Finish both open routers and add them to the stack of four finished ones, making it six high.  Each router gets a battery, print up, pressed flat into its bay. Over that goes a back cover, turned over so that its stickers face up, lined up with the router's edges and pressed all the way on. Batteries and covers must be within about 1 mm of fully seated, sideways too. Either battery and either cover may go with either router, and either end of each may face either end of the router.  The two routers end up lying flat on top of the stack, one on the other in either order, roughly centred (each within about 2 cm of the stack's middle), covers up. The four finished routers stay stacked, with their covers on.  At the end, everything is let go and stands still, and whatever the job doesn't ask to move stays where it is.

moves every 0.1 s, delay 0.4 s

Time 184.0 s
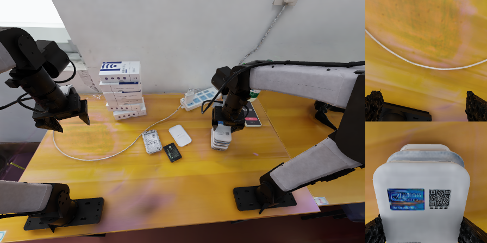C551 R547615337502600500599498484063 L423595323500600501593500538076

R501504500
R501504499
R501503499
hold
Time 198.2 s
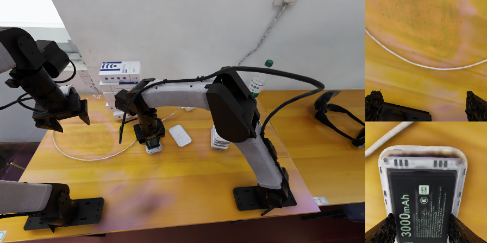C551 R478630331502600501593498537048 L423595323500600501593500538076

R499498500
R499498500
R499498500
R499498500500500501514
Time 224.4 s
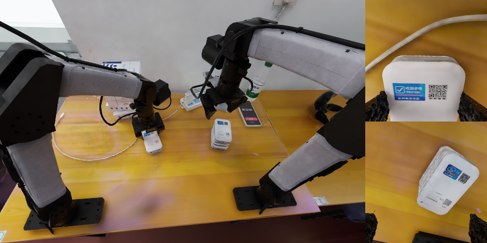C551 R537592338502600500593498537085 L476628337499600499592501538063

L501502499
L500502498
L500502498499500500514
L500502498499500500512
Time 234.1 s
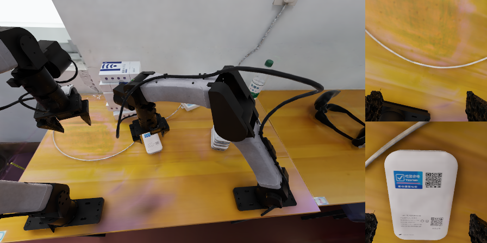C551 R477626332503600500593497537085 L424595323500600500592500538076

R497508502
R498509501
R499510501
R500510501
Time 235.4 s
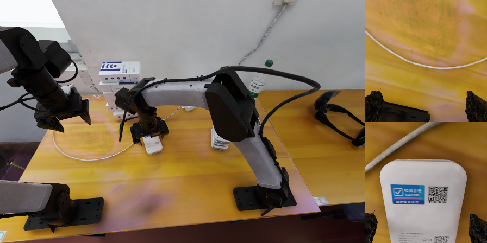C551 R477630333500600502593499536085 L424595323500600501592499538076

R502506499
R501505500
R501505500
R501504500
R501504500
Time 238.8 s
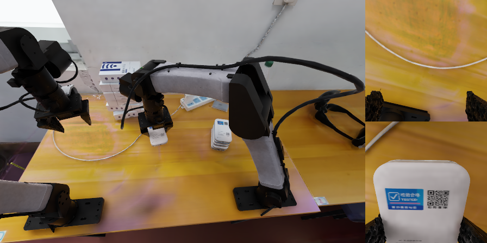C551 R484616333501600501596499529063 L424595323500600501592500538076

R542478501499511499490
R551478500499513499490
R540479501499511499490
R541481499500508500490
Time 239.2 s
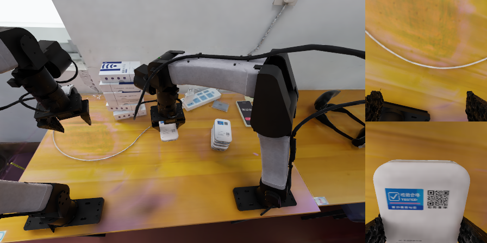C551 R494610335501600501598499519063 L424595323500600501592500538076

R543485499499506499490
R552487498499506499490
R540487501500504500490
R540489499500502500490
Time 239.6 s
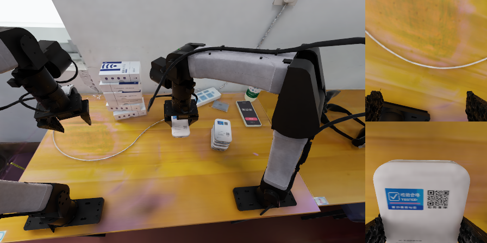C551 R505606336501600501600498509063 L424595323500600501592500538076

R542492498500500500490
R550494498499501499490
R539493500
R537493500501500501490
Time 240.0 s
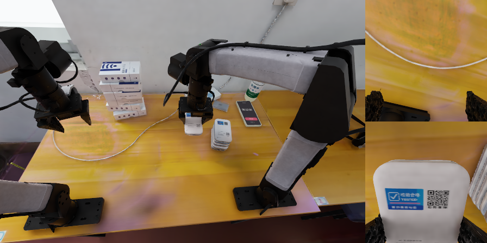C551 R517604337502600500600498500063 L424595323500600501592500538076

R541496498500499500490
R546497498500500500490
R537495500
R526502499501500500490
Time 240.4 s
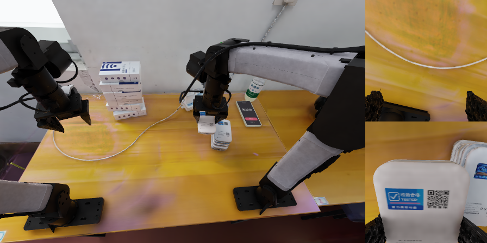C551 R529603338502600499600498495063 L424595323500600501592500538076

R518509497500501500490
R516513498500503500490
R514511501502503501490
R511507502503503502490
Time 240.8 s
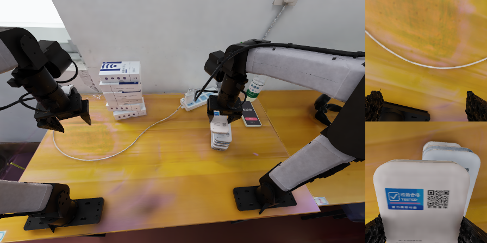C551 R541603338502600499600498491063 L424595323500600501592500538076

R509505502504502502490
R507502502503502502490
R505502502503501502490
R504503501503500501490
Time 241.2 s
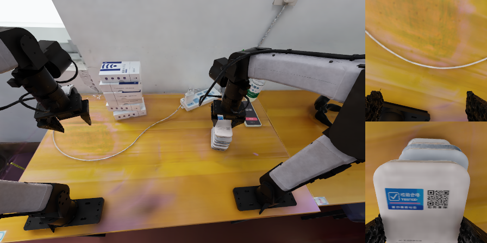C551 R545608337504600496599496487063 L424595323500600501592500538076

R504502500
R504502500
R503502501
R504501500
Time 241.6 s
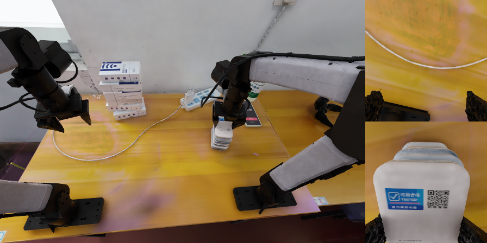C551 R546610338503600497599496485063 L424595323500600501592500538076

R504500499
R504499499
R504500499
R504499499
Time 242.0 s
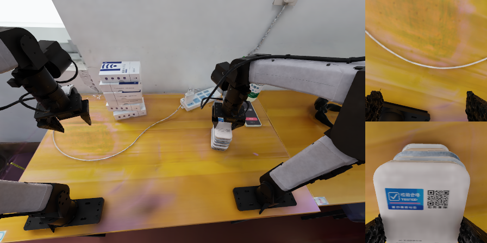C551 R546612338503600497599497485063 L424595323500600501592500538076

R504499499
R504499499
R504500499
R503500499
R502500499
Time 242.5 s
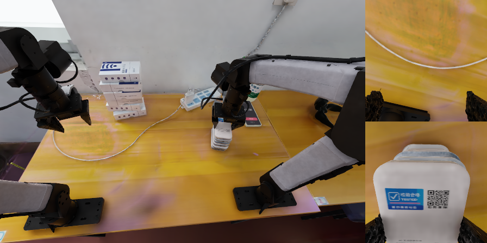C551 R546612338503600498599497485063 L424595323500600501592500538076

hold
hold
R501500499500500500524
R501500499500500500524
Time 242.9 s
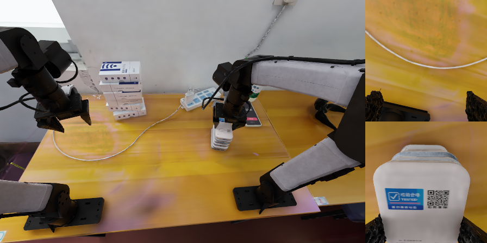C551 R547612338502600499599498485063 L424595323500600501592500538076

R500499500500500500516
hold
hold
hold
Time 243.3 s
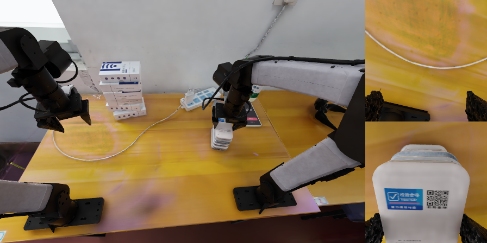C551 R547612338502600499599498486077 L424595323500600501592500538076

R500483500
R500467501
R499459501
R501458499
R504457493497500499500
R505452491496500498500
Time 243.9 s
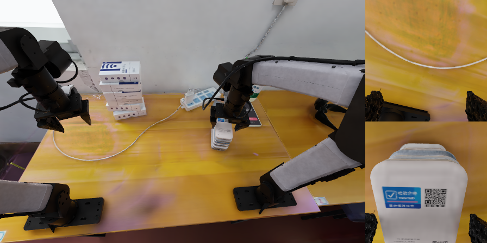C551 R547610338502600499599498486085 L424595323500600501592500538076

R504464492496500498500
R505482491495500497500
R506498489494500496500
R504501493495500497500
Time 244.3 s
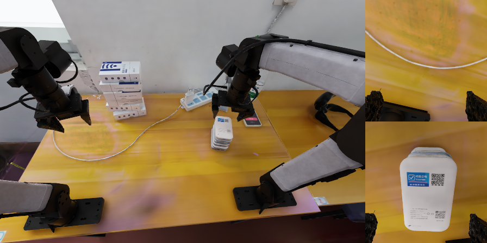C551 R546597340500600502599500486085 L424595323500600501592500538076

R502501496497500498500
R502501498497500498500
hold
hold
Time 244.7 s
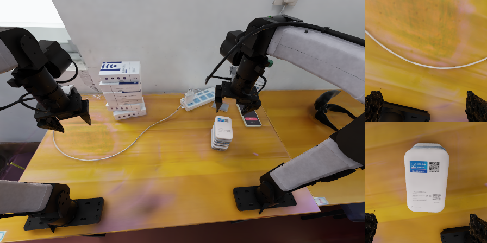C551 R547590339500600501599500486085 L424595323500600501592500538076

hold
hold
hold
hold
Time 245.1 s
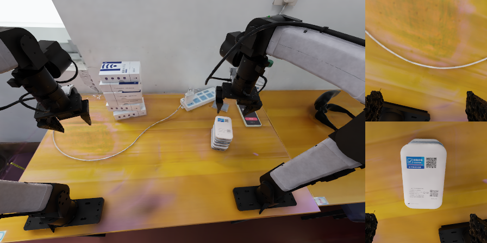C551 R547590338502600499599498486085 L424595323500600501592500538076

hold
hold
hold
hold
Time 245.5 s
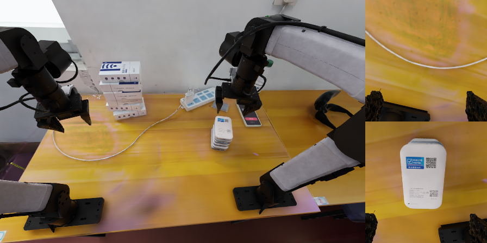C551 R547590338502600498599498486085 L424595323500600501592500538076

hold
hold
hold
hold
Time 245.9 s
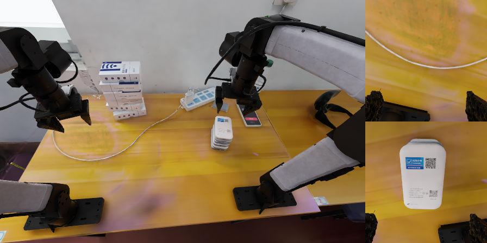C551 R547590338502600498599497486085 L424595323500600501592500538076

hold
hold
hold
hold
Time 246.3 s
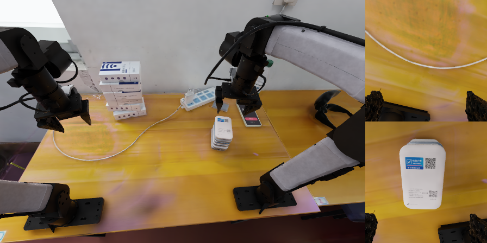C551 R547590338502600498599497486085 L424595323500600501592500538076

done
